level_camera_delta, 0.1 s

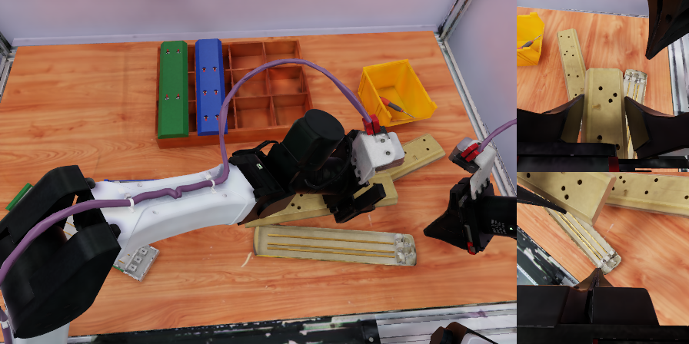R 302 581 202, -60 71 37, 72 28 64, 0. L 196 568 267, 90 41 17, 19 -1 -98, 63. Camera 697, 2 89 46, 100 -2 0

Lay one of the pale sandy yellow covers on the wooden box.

R498505518495523497500 L473487538501479497459
